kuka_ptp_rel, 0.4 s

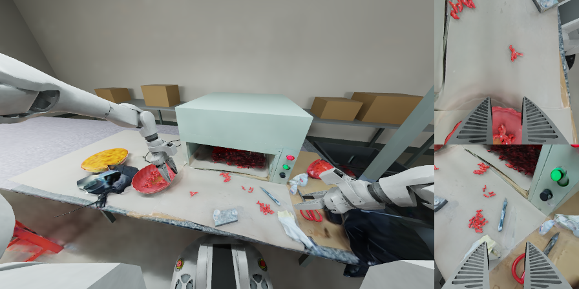R joints -113 -49 48 -138 23 -66 55, 226 -359 98, 46 33 -82, 58 -82 0, 72. L joints -48 44 150 -79 -44 -5 -58, 392 278 93, -4 -22 -97, -97 22 -1, 60. Base. Camera -119 25 594, 87 0 -50, 0 -100 0

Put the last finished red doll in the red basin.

R: GRIP(71.5)
L: PTP_REL {A1 -2.98, A2 -9.45, A3 0.92, A4 -12.19, A5 4.54, A6 0.22, A7 5.61}
L: GRIP(52.5)
